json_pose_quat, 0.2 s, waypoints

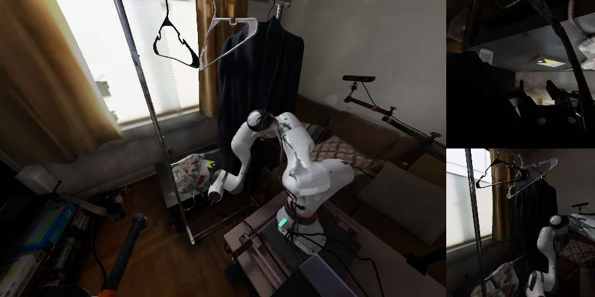R 552 68 168, 68 -54 -50, 57 81 -11, 50. Camera -107 489 1069, 65 -44 -62, -56 -83 0
{"arm": {"position": [0.552, 0.068, 0.168], "rotation": [0.462, 0.235, 0.833, -0.194], "gripper": 0.050}}

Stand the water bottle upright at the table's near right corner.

{"arm": {"position": [0.521, 0.068, 0.181], "rotation": [0.429, 0.209, 0.860, -0.182]}}
